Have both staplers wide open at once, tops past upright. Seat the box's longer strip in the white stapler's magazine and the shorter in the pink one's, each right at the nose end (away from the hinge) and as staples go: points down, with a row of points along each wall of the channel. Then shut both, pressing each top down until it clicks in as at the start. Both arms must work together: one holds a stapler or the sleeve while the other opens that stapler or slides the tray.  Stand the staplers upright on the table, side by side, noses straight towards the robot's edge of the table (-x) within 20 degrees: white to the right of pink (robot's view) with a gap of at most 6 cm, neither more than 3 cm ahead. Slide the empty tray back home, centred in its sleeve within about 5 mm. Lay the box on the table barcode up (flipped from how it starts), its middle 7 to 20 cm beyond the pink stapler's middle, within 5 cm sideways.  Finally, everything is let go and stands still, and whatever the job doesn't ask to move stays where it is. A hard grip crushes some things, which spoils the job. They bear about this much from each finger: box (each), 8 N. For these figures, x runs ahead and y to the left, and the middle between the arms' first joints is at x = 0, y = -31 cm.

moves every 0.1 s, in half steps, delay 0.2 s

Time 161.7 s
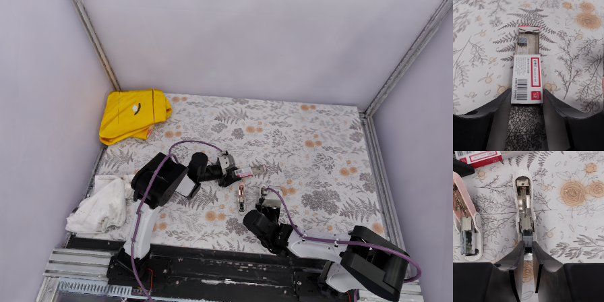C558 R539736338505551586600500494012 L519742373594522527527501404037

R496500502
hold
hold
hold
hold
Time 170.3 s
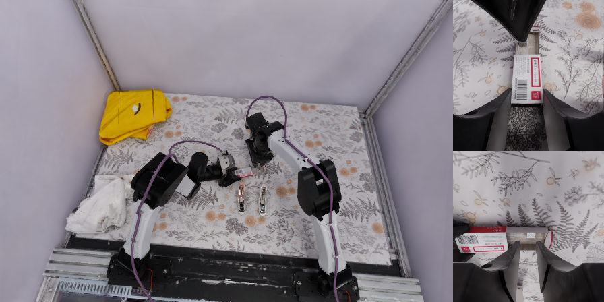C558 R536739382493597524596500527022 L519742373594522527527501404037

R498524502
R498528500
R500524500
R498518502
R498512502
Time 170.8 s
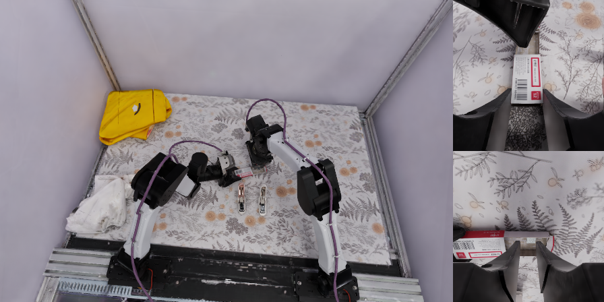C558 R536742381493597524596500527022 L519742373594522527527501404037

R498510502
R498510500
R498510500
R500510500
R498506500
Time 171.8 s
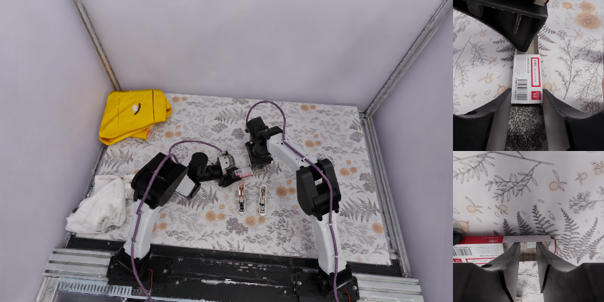C558 R536744382493597525596500527022 L519742373594522527527501404037

hold
R500500500500500498495
R502500500500500498495
R502500500500500500495
R502498500500500500495
R500498498500500500495
R498500498500498500495
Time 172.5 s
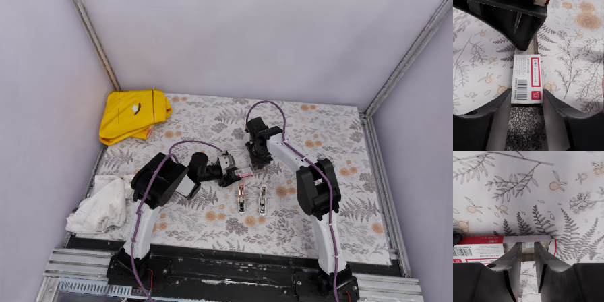C558 R536744382493597525596500527017 L519742373594522527527501404037

R500500498500500500495
R500500500500500500495
hold
hold
hold
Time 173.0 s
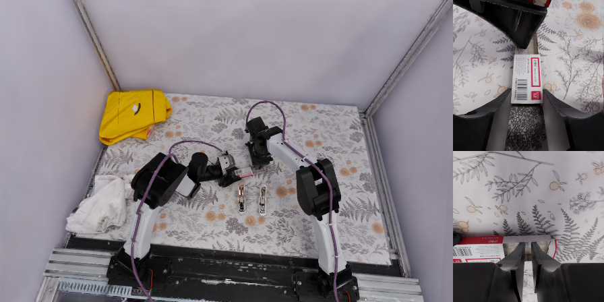C558 R536744382493597524596500527010 L519742373594522527527501404037

hold
R502490498
R504484496
R502464498
R500446500
R500446500
R498450504
R498462502
R498468500
R496468504
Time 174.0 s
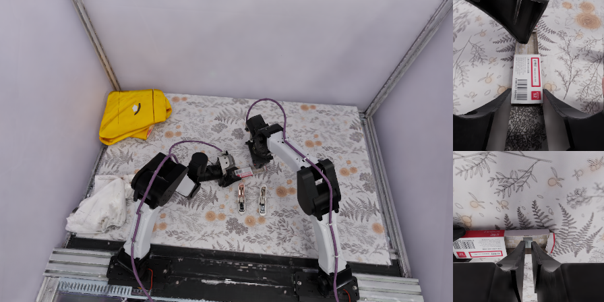C558 R536741381494597523596500527010 L519742373594522527527501404037

R496468506
R496468508
R496472508
R498478504
R498482502
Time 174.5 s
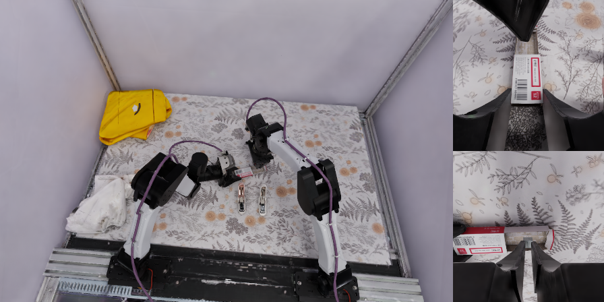C558 R536740381494597523596500527010 L519742373594522527527501404037

R498484502
R498492502
hold
R500504500
R500504500
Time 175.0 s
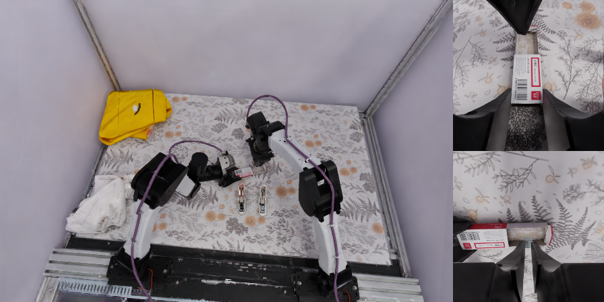C558 R536737382493597525596500527010 L519742373594522527527501404037

R500504500
R500504500
R500504500
R500504500
R500504500
R500504500
R500504500
R510502495500492498500
R519500491500486498500
R543498473500470498500
R564496460500456498500
R556490471502462500500
R559484478506460504500
R559490476508458504500
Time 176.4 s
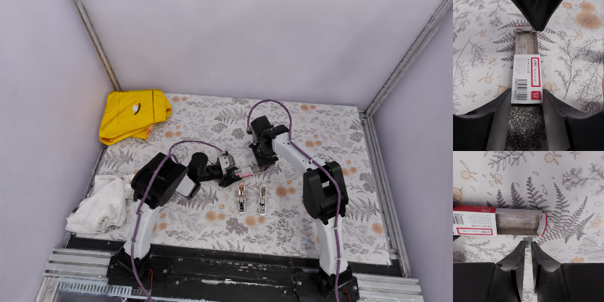C558 R542738376492598520593499538010 L519742373594522527527501404037

R558504463504458502500
R568504458502454502500
R568502464506452502500
R560504464504454502500
R564508460504452502500
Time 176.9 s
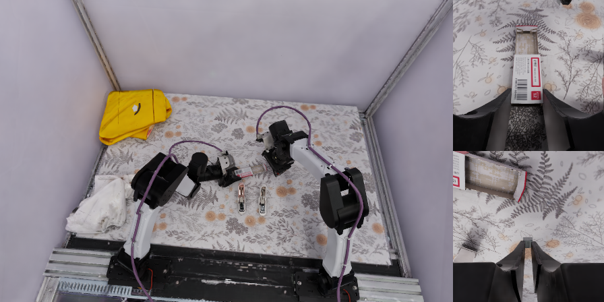C558 R554735369487597519583500556010 L519742373594522527527501404037

R564510460504450504500
R558514461502454504500
R560518460502450502500
R556522465502446502500
R538536470500452502500
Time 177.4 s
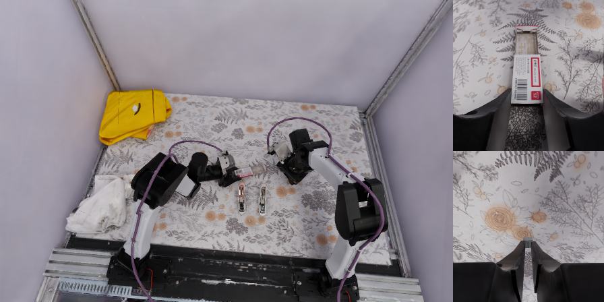C558 R569735361482597516566499576010 L519742373594522527527501404037

R525542478500464504500
R505548488500476504500
R497552488500486504500
R497544490500492504500
R497536490498494504500
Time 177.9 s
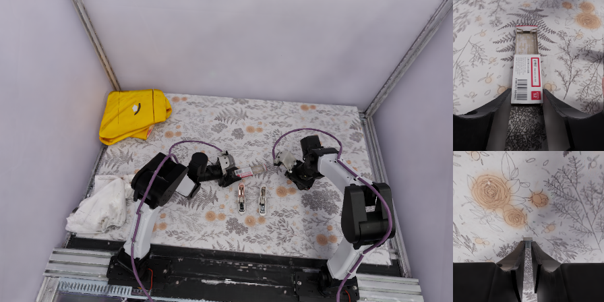C558 R574740358480597514550498587010 L519742373594522527527501404037

R496526492496496504500
R496524492496496504500
R497524488494498504514
R497524488494498502514
R499522486494498502512
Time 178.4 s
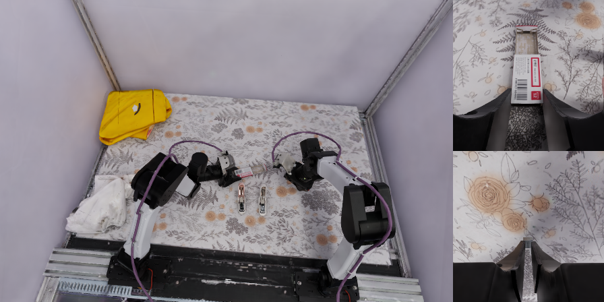C558 R574741358479597515549497587011 L519742373594522527527501404037

R499520488494498500500
R502516492
R502508496
hold
R500486500
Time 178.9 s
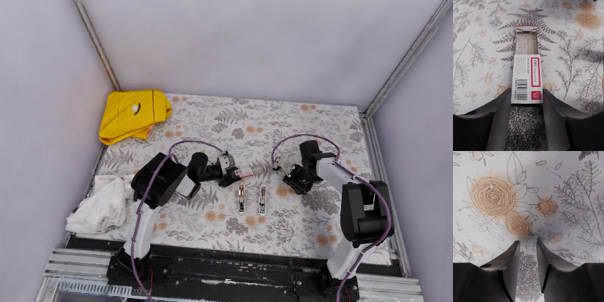C558 R574744357478597513548499588023 L519742373594522527527501404037

R500472498
R500464502504512502500
R498456506508522504500
R499454510516536505500
R499454512522548507500
R500462508526554506500
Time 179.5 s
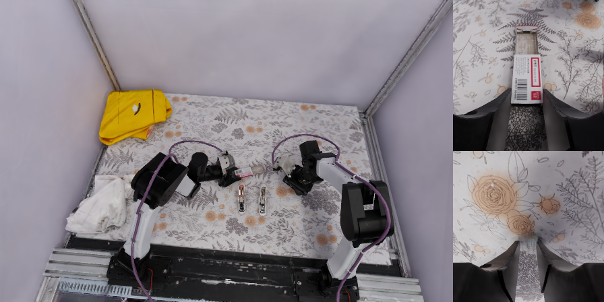C558 R574744356478597512551500586023 L519742373594522527527501404037

R503468512528558506500
R505470516528560504500
R505468522530562504500
R503466524532564504500
R503466524534564506500
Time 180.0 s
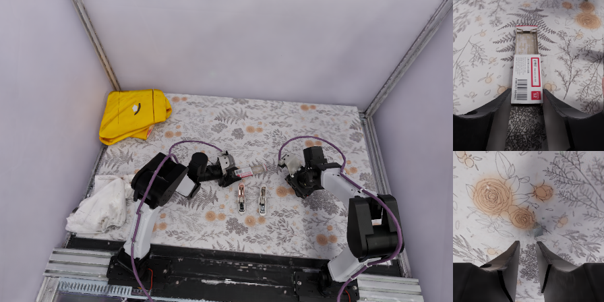C558 R574741354480594527572496569023 L519742373594522527527501404037

R499466524534562506500
R499466524536562506500
R500466526536562506500
R502466526536562506500
R502464526536564506500
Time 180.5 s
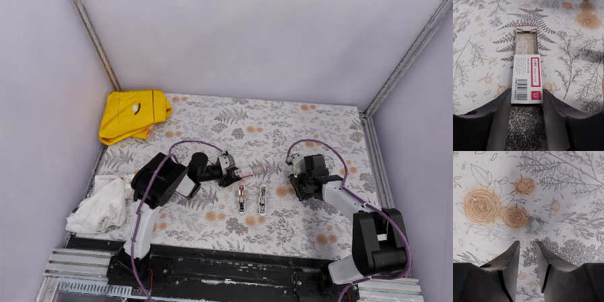C558 R575741353489589543591491541023 L519742373594522527527501404037

R504462526536564506500
R503462524538564506500
R505462524538566506500
R507462522538566506500
R509462521538566506500
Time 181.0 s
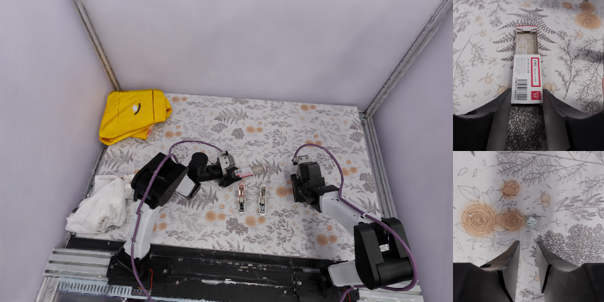C558 R574740352503584555599490510023 L519742373594522527527501404037

R511460519538568506500
R511460519540568506500
R509460517540568506500
R507464516540568506500
R509466515534554502500
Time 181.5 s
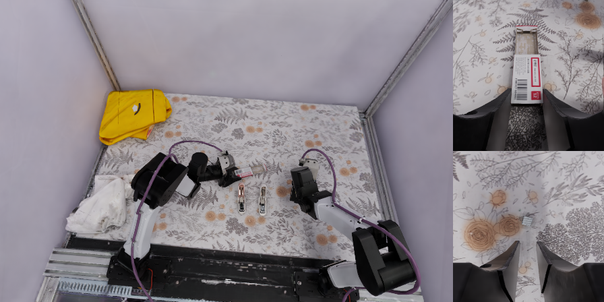C558 R574739352520577561597493478023 L519742373594522527527501404037

R511470515526538500500
R515476513520526497500
R513478511514518495500
R511480509512514495500
R509480510512512495500
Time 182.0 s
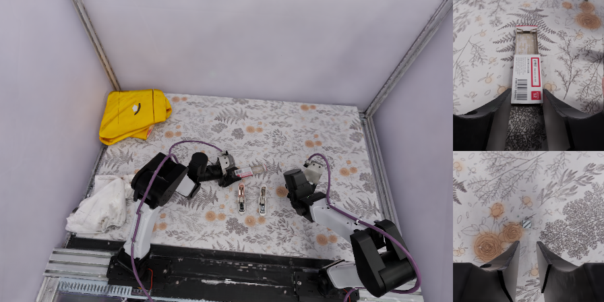C558 R574737353531570564590499457023 L519742373594522527527501404037

R507482510510508495500
R504484508508506496500
R502486508506504498500
R500488508
R498492506
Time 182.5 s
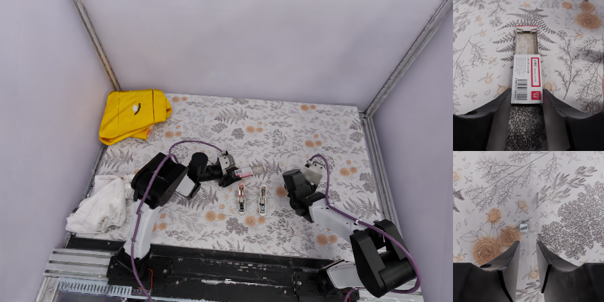C558 R575736353536567565588499453023 L519742373594522527527501404037

R496492506
R496494504
R496496502
hold
hold
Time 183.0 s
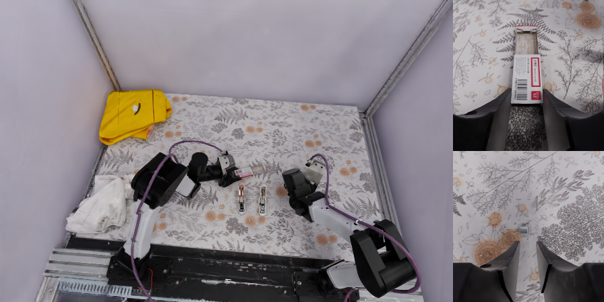C558 R575735354537566565588499452023 L519742373594522527527501404037

hold
R498504504
R498508508
R499518516
R499526520500502500500
R501532522
R503534518
R505526516
R505524516
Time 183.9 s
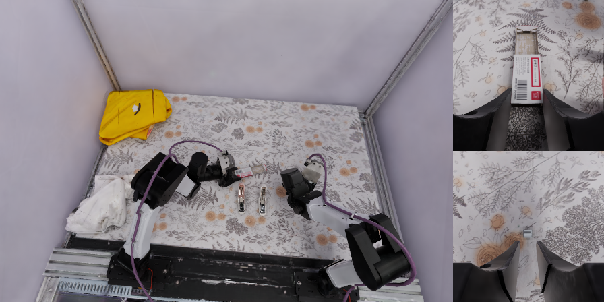C558 R575737356537566565587499452023 L519742373594522527527501404037

R509526512
R512530507
R514530503
R514526499
R514526493
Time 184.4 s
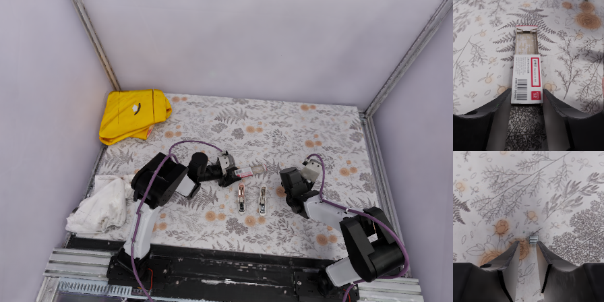C558 R574739359537565567587501451023 L519742373594522527527501404037

R514526491494500498500
R513526489492500498500
R513528487492500498500
R511526487492500498500
R505520490494498498500
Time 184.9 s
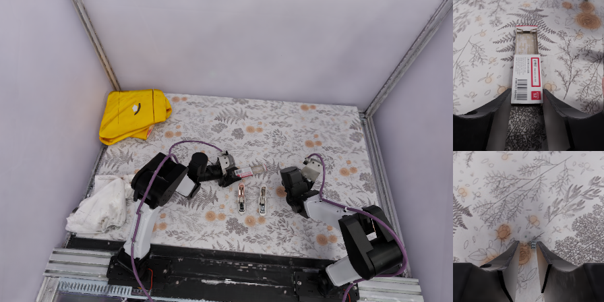C558 R575740360537564567587502450023 L519742373594522527527501404037

R500508496
hold
hold
hold
hold
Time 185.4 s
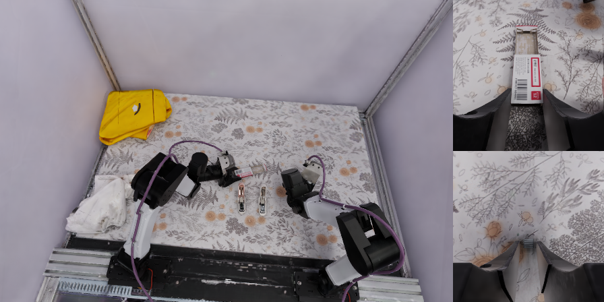C558 R576743358537566565587500451023 L519742373594522527527501404037

hold
R500498500500500500495
R500498500500500500495
R500498500500500500495
R500498500500500500495
R500498500500500500495
R500498500500500500495
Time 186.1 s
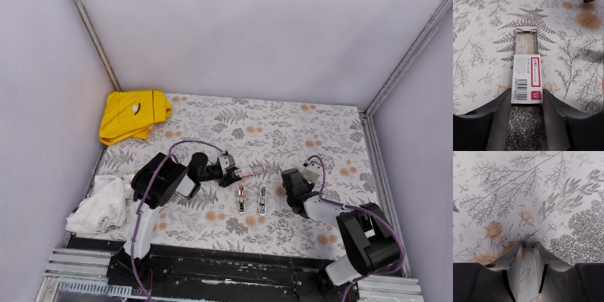C558 R576743358537566565587500451018 L519742373594522527527501404037

R500498500500500500495
R500498500500500500495
R500498500500500500495
hold
hold
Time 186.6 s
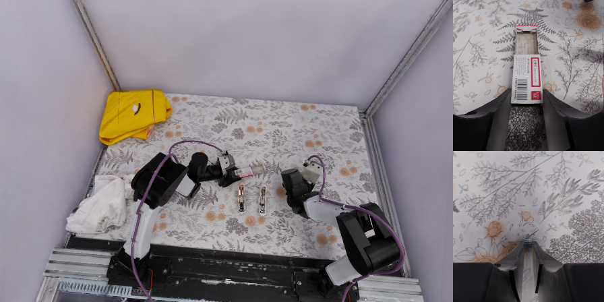C558 R576743358537566565587500451012 L519742373594522527527501404037

R500498500500500500508
hold
hold
hold
R502490496
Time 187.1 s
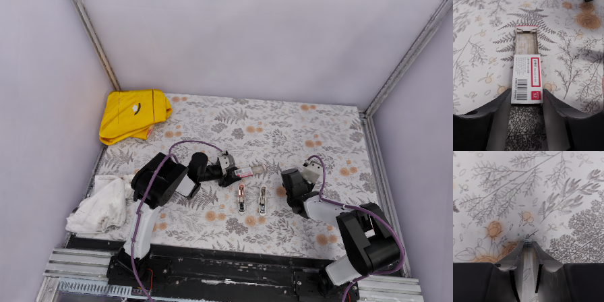C558 R576743358537566565587500451012 L519742373594522527527501404037

R504482492
R489466483496496500500
R474452473494492502500
R450452463488486503500
R427456456486482505500
R415466451482480505500
R417476447478480505500
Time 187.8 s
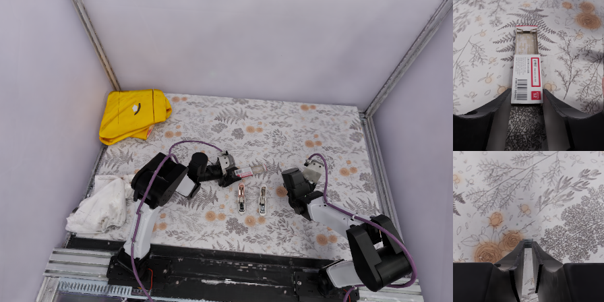C558 R573736355534568565589498455012 L519742373594522527527501404037

R419480447476480505500
R419478451476482505500
R413480453476480507500
R409484455474478508500
R413494457474478506500
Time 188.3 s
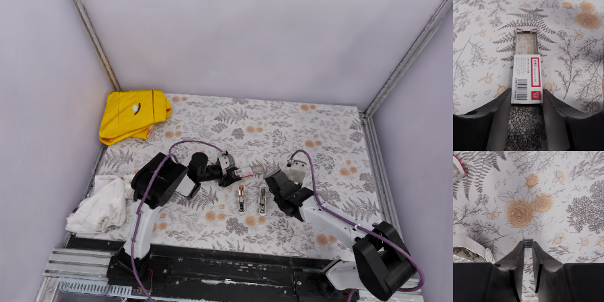C558 R557730347523575562595497469012 L519742373594522527527501404037

R411508459470476504500
R410514461466472502500
R424514468470476502500
R420514477468472504500
R421518483468466504500
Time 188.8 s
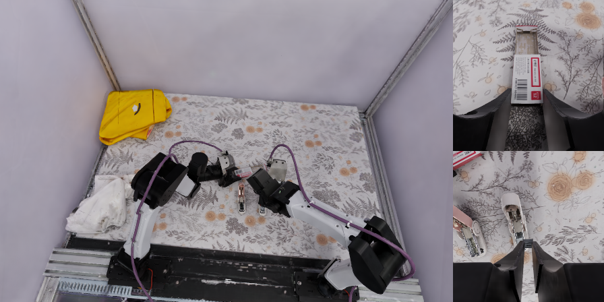C558 R541727342510584554599498485012 L519742373594522527527501404037

R435516486472472502500
R437522486478476501500
R445522481482482499500
R443522485486484501500
R445520489488486501500
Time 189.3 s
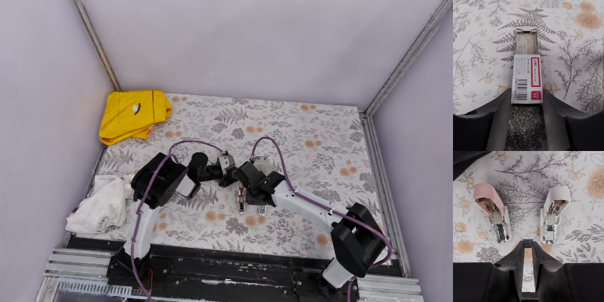C558 R529729341501591542600500499012 L519742373594522527527501404037

R455520491490488501500
R467514492494492498500
R475518491496494498500
R479520491496496498500
R480524493
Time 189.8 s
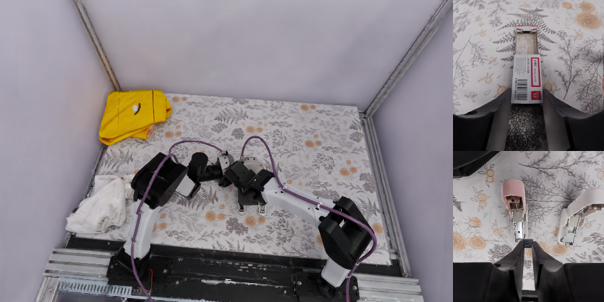C558 R523731341498592538600501504012 L519742373594522527527501404037

R482526493
R482522495
R480516497
R482516495
R482518495498500500500
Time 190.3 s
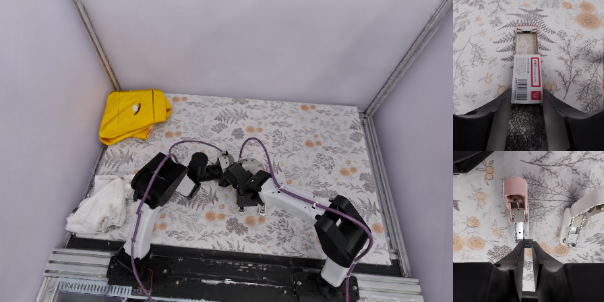C558 R522733340498593537600500505012 L519742373594522527527501404037

R484522493
R484522493
R484518495
R484516495
R486516495
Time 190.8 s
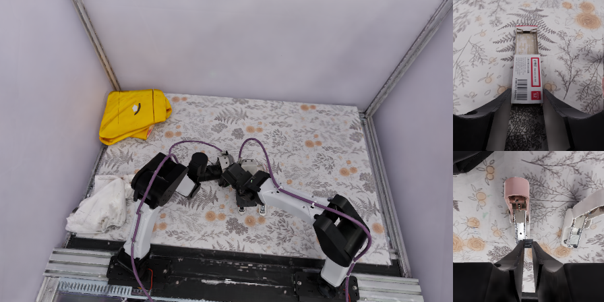C558 R522734340499593537600499505012 L519742373594522527527501404037

R486516495
R488514497
R492508498
R496500500
R498496502
R498496502
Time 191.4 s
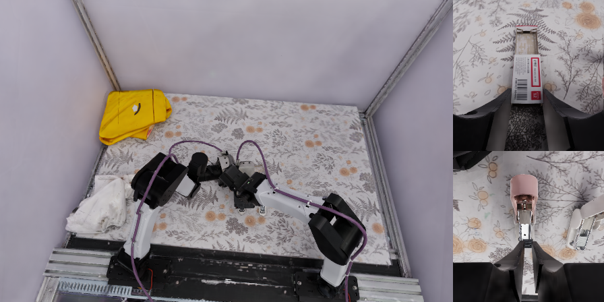C558 R520736340499593536600499505012 L519742373594522527527501404037

hold
hold
hold
hold
hold
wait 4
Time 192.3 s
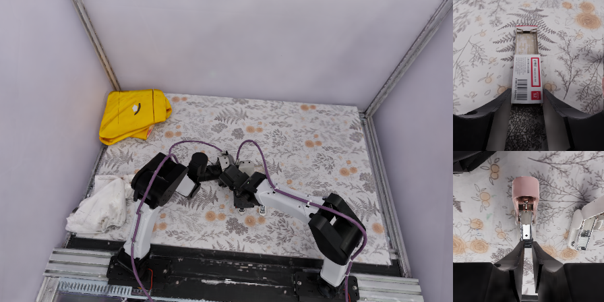C558 R520736340498593536600500505012 L519742373594522527527501404037

hold
L498502504
L496502508
L495502516
L495502522
L494502526
L494502530
L492500533
L492500535
L490500535
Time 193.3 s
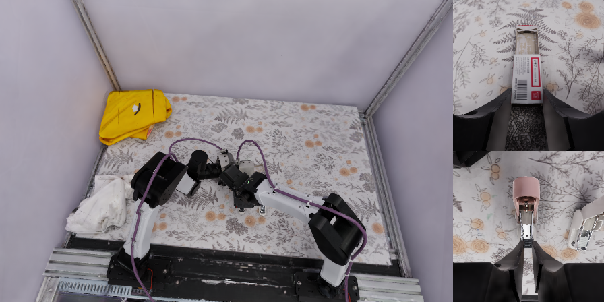C558 R520736340498593536600500505012 L519742374594522524525500403037

L492500533
L494498526
L495500522
L495500520
L495500520
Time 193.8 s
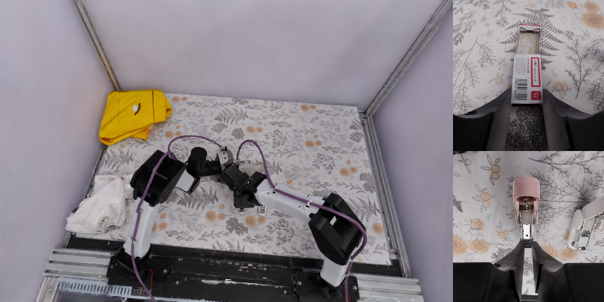C558 R520736340498593536600500505012 L518742377594522524525500403037

L495500520
L495500518
L497498516
L497500512
L498500508
L498500508
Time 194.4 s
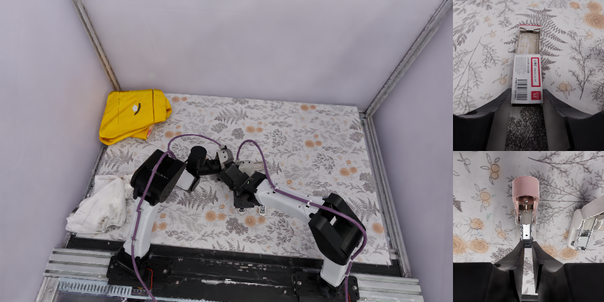C558 R520736340498593536600500505012 L518742378594522524525500403037

L498500508
L498500506
L498500504
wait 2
R498502500500502502500
R496504502500504502500
R496504502
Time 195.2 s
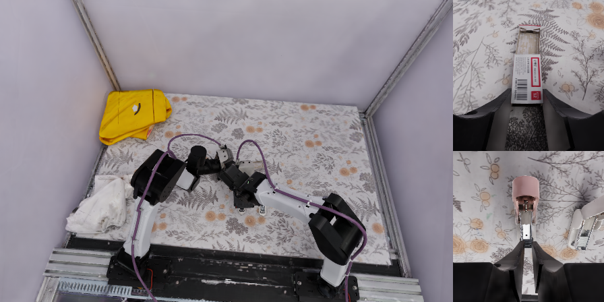C558 R520736340498593536600500505012 L518742379594522525526500403037

R496504502
R496504502
R496504502
R496504502
R498504502
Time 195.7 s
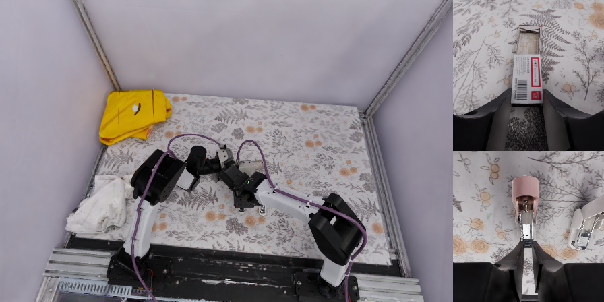C558 R520736340498593536600500504012 L518742379594522526526501404037

R498504502
R498504502
hold
hold
hold
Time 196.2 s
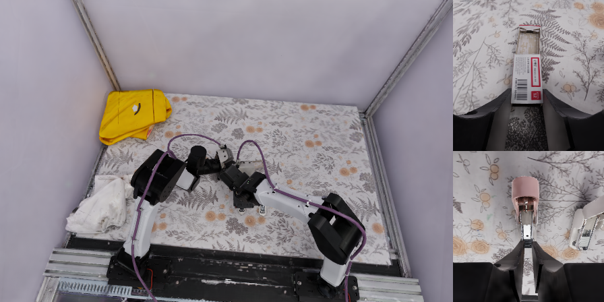C558 R520736340499593536600500504012 L518742379594522526526501404037

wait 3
R502504498
R502508498498500498500
R504512496
R504514496496500496500
R504512496
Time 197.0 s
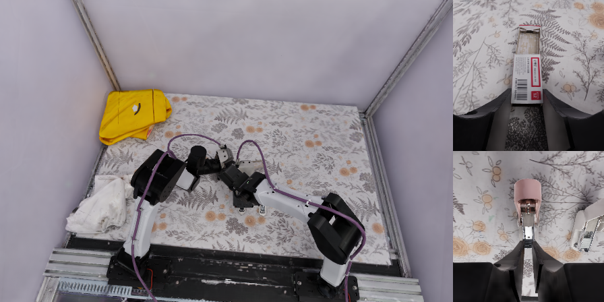C558 R519736340498593536600501504012 L518742379594522526526501404037

R504508496
R504506496
R504502496
R504502496
R504502498
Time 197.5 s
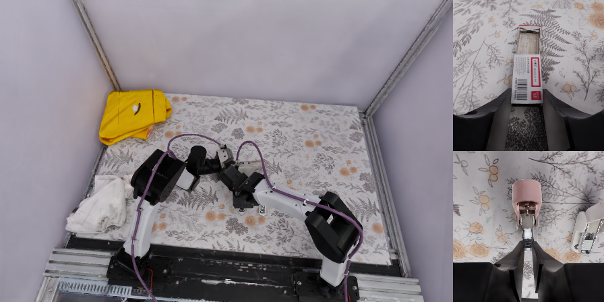C558 R519738340499593535600500504012 L518742379594522526526501404037

R504502498
R504502498
R502502498
R502502498
R502502498
hold
hold
R502500498500500498514
R502500498500500498510
R502500498500500498508
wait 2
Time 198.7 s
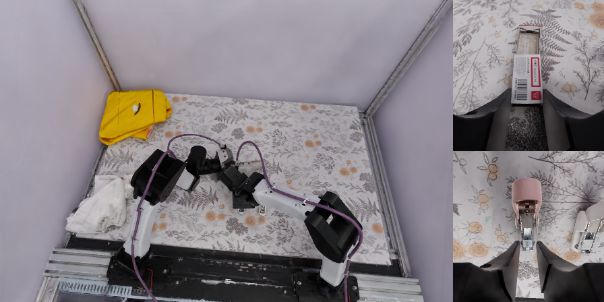C558 R520738340499594535600499504023 L517742379594522526526501404037

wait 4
R500492502
R502486502
R502466506506500502500
R503444510510500501500
R501414520522500503500
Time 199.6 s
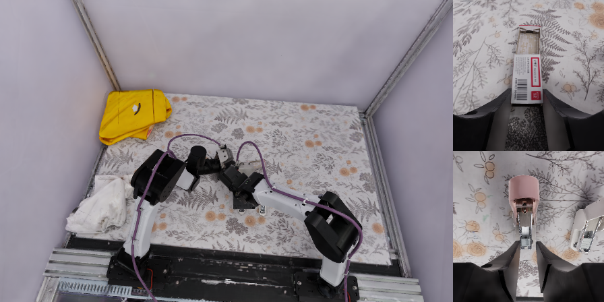C558 R520738339500594534600498504022 L517742379594522526526501404037

R500384526534500504500
R506394538528498504493
R517420545518494505493
R536456562504492502479
R556482573492488496484
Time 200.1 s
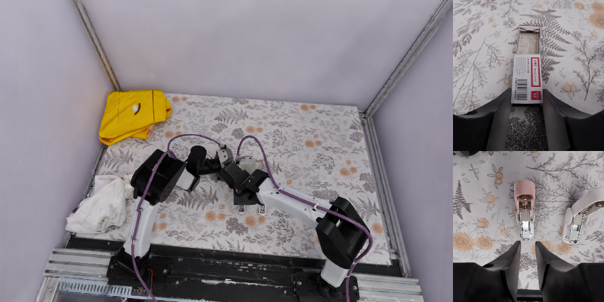C558 R519727342499591542600499504018 L517742379594522526526501404037

R561488581486486497491
R553496581484482497500
R550508571482478497500
R550512565482476497500
R535506544486480501500
